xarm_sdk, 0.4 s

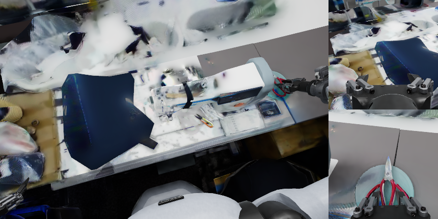R 471 -677 37, 61 13 -78, 21 -98 0, 37. L 300 462 257, 77 -28 -57, -36 -93 -3, 90. Camera 130 10 966, 35 -10 -93, -26 -97 0
right.set_servo_cartesian([471.1, -677.2, 37.3, -179.9, -38.5, 12.2])
right.set_gripper_position(348)
left.set_servo_cartesian([299.9, 462.1, 257.2, -176.7, -55.0, -23.7])
left.set_gripper_position(850)

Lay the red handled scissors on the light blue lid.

right.set_servo_cartesian([467.6, -678.6, 26.7, -180.3, -38.1, 12.2])
right.set_gripper_position(0)
